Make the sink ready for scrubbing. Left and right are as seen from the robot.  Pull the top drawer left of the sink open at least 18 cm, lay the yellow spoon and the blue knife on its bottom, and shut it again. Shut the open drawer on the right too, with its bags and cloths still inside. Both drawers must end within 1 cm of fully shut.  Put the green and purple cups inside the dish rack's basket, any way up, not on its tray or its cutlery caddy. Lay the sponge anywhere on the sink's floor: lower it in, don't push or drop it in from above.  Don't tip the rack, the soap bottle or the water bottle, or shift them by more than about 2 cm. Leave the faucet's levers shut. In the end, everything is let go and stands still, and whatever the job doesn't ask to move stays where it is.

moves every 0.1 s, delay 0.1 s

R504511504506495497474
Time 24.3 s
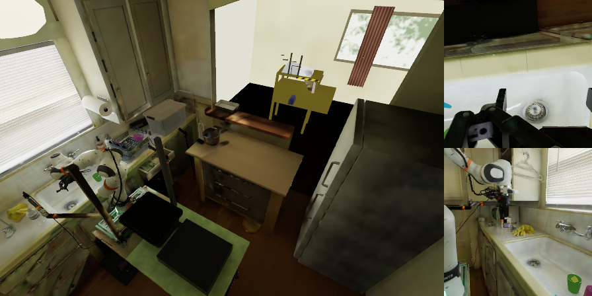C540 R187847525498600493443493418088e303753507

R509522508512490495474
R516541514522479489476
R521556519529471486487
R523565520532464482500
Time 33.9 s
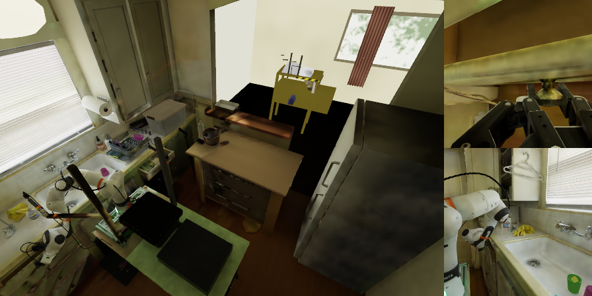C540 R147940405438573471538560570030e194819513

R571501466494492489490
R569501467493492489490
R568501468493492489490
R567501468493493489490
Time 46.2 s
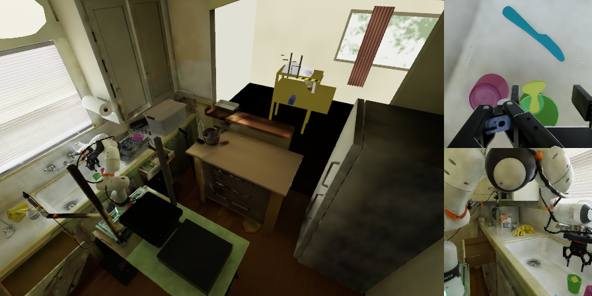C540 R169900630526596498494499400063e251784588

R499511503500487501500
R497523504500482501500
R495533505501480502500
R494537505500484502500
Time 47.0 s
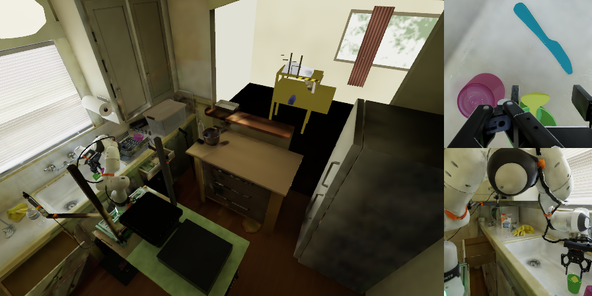C540 R171911630528596503513499401063e250787589

R490517505500496503500
R489514505500497502500
R489512505500497502500
R489511505500497502500
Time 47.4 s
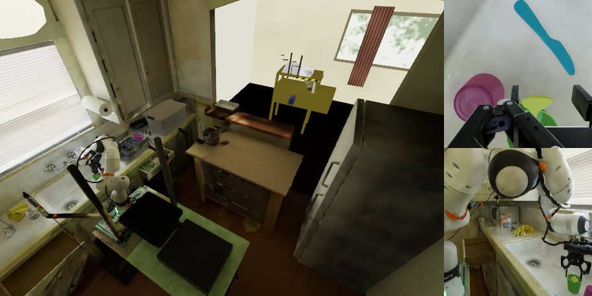C540 R172912630528596503513499401063e250788590

R489510505500497503500
R489510505500497503500
R489510505500497503500
R491510504500497502500
R492507503
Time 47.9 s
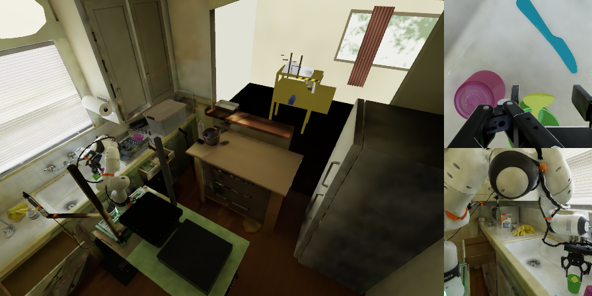C540 R170914630526596504515500401063e249789590

R495504502
R497501502
R499499502
R500498501
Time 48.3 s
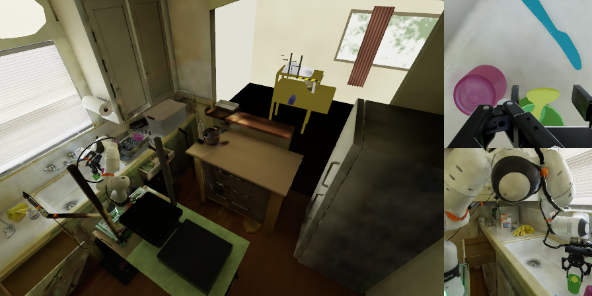C540 R169915631525597504516500401063e249791591

hold
R501499499
R502499499
R502499499
R502499499
R502499499
R502499499
R502499499
R502499499500500499460
R502499499500500499460
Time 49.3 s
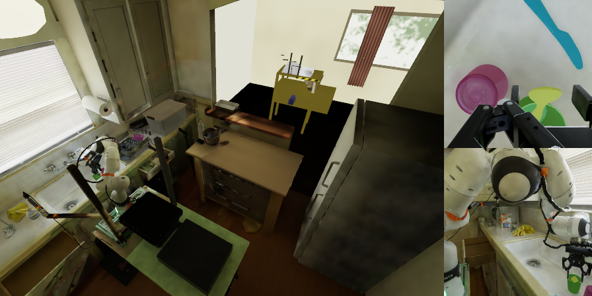C540 R168915631525597504516500401060e249791591

R502499499500500499460
R502499499500500499460
R502499499500500499461
R502499499500500499468
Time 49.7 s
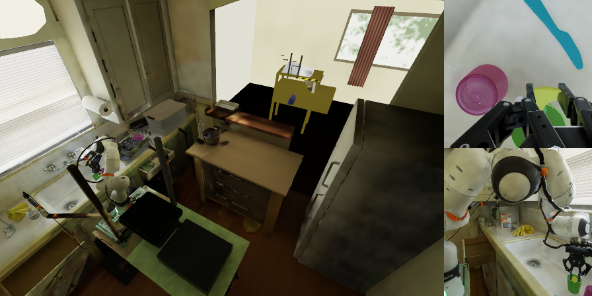C540 R168915631525597504516500401032e249791591

R502499499500500499468
R502499499500500499468
R502499499
R502499499
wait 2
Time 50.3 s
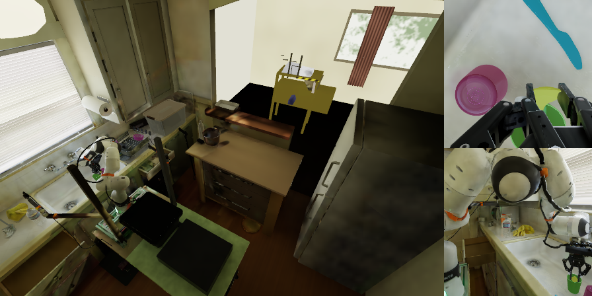C540 R169915631526597504516500401032e248791591

hold
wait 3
R500486500
R500472500
R499450499
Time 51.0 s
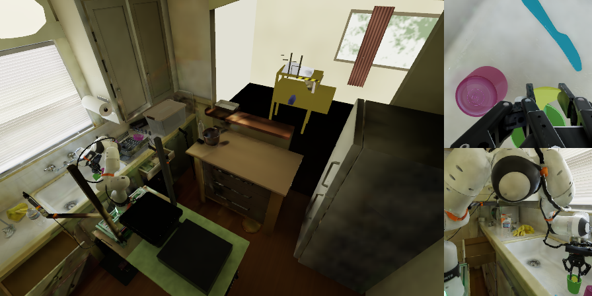C540 R169913632526596505516500401032e249789589

R499431497
R506421493500501500490
R516419489501501498490
R527424473498497495490
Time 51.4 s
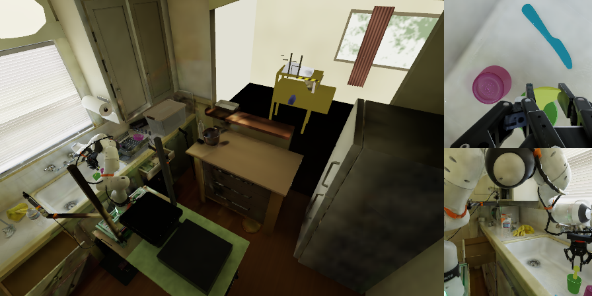C540 R169893632528596505515501401032e251779583

R535428458495492492490
R533440438490484490490
R529449425486477490490
R521463415481472490490
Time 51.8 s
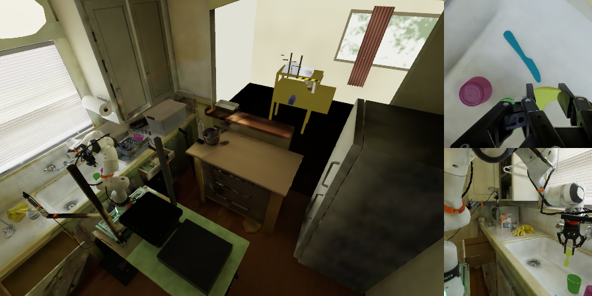C540 R177873616536593501527491404032e254766572

R515473411478469491490
R509483409475468493490
R505488409473468495490
R502493410472470497490
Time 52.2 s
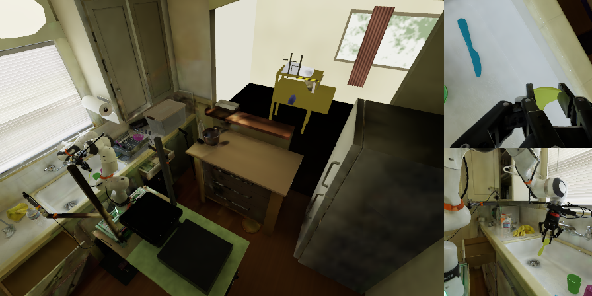C540 R180867587547588493553466422032e254760563

R499496410471471499490
R497499409471473501490
R495501408471475502490
R495505407472477503490
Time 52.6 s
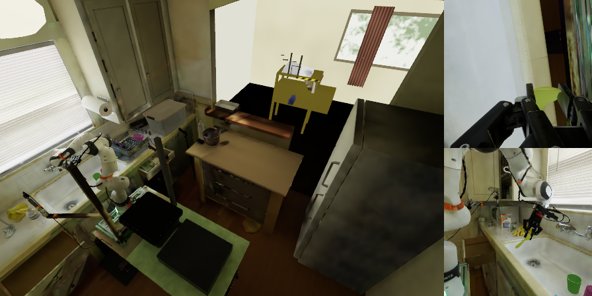C540 R181867559553584484570447452032e252759561

R495508406472479505490
R496512406473483506490
R494516406475487508490
R496520406478491510490
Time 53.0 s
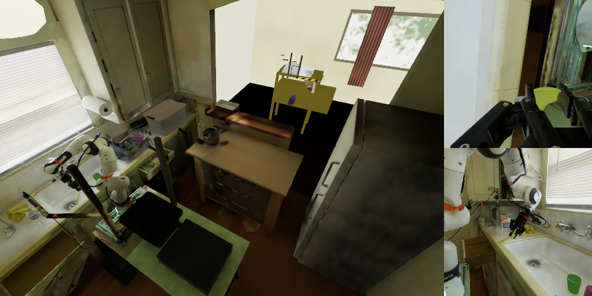C540 R182872531556580477577440480032e249761562

R498522406480494511490
R501524406484499512490
R503526407487502512490
R505528408490506512490
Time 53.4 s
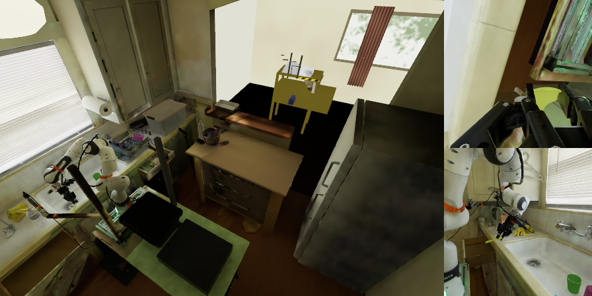C540 R185881504551580469583444492032e245763563

R506530409493510511490
R507533409496514512490
R506535411497517512490
R504538415499519513490
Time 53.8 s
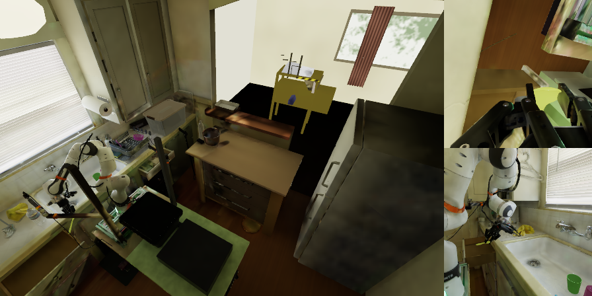C540 R191893479540584464587452485032e239764558

R501539419500521513490
R494537427500521514490
R488535434500521514490
R477532444500520516490
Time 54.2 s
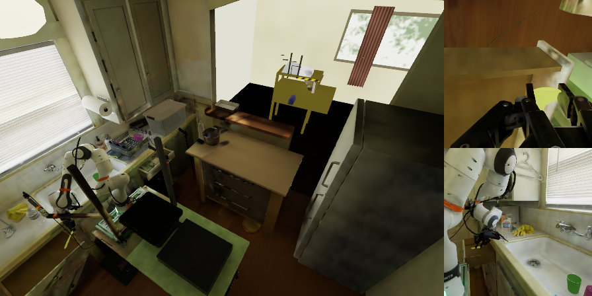C540 R194908457523589460587463468032e227767546

R469529451499518517490
R457527459499515519490
R449526464499513521490
R441528470498510522490
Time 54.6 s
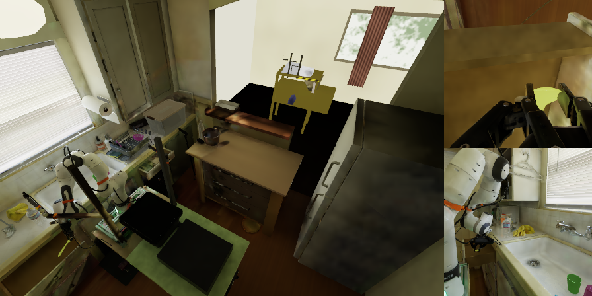C540 R185918448500592461587480454032e218770527

R438532473498507523490
R453538476498504517490
R468545478498503512490
R481546480498501507490
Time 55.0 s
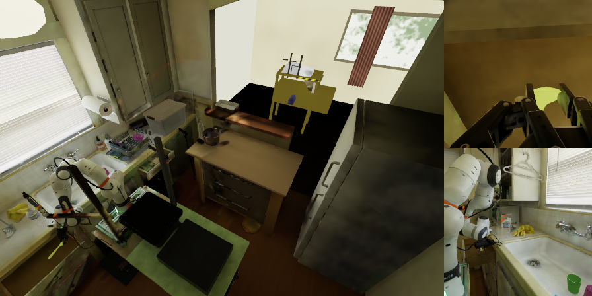C540 R171925445480591463586498449032e213777511

R488544482497500504490
R491536484497500502490
R492529486
R493522487
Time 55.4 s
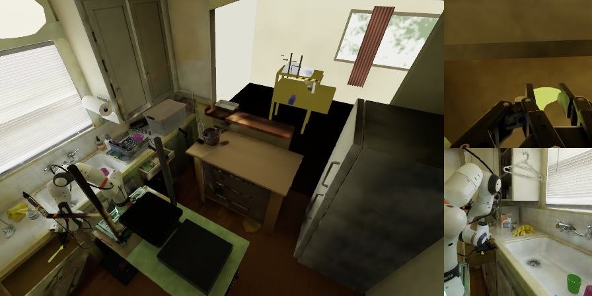C540 R169935443478590463586500449032e208785506

R495517487
R497514487
R498512488
R499510489
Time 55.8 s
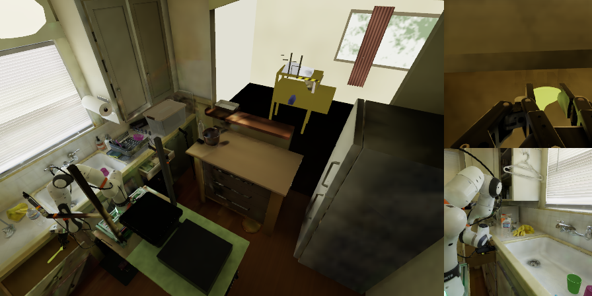C540 R168937442477590462586500449032e206788505

R500510490
R500509490
R500508491
R501507493
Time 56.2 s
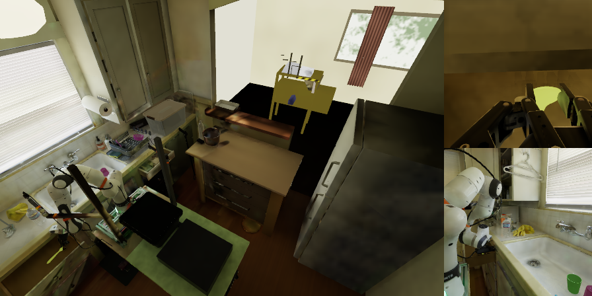C540 R167938441477589462586500449032e205790505

R501504495
R501501497
R501499498
R501497499
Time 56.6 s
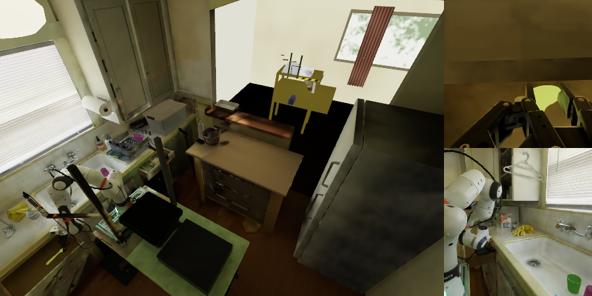C540 R167940440476589461586500449032e204792504

R501497500
R500497501
R500497501
R500497502
R500497502
R500497502
R500497502
R500497502501500500540
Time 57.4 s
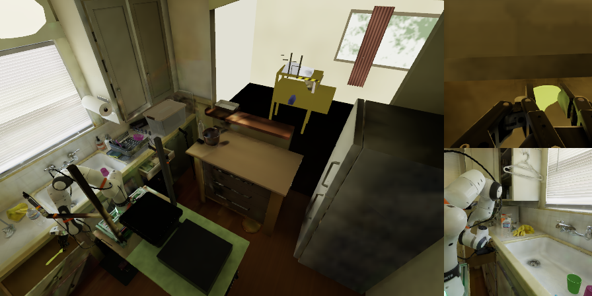C540 R167940439476589461586500449032e204792504

R500498502501500500540
R501498501501500500540
R502499501500500499533
R503499501500500499524
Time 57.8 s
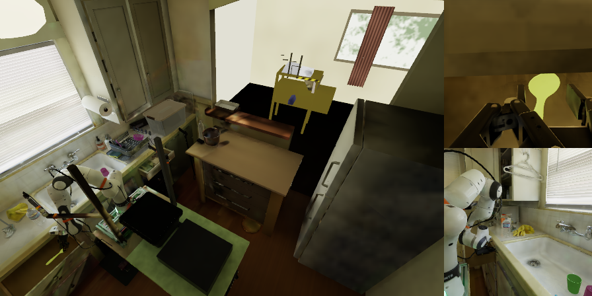C540 R167939440476589461586501448060e204792504

R503500501500500499514
R502500501
hold
hold
